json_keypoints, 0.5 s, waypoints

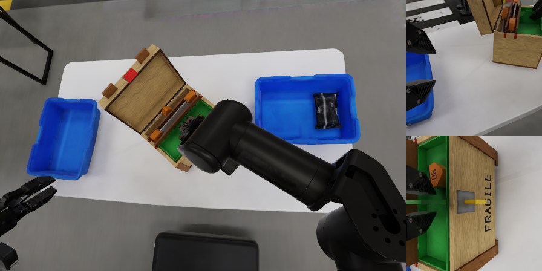R 480 -20 157, 30 38 -88, -79 61 0, 25. L 285 355 248, 60 -28 -75, -67 33 -67, 38. Camera 296 -199 855, 23 18 -96, 6 -98 -17
{"right": {"points": [444.8, -64.9, 262.5, 498.2, -33.4, 157.3, 462.6, -5.7, 157.2]}, "left": {"points": [212.0, 389.0, 337.4, 265.1, 364.8, 228.6, 304.0, 345.7, 267.3]}}

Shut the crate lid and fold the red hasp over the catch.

{"right": {"points": [446.5, -65.3, 266.6, 500.9, -33.5, 162.0, 465.0, -5.4, 161.8]}, "left": {"points": [212.1, 389.1, 337.6, 265.2, 365.0, 228.8, 304.0, 345.9, 267.5]}}
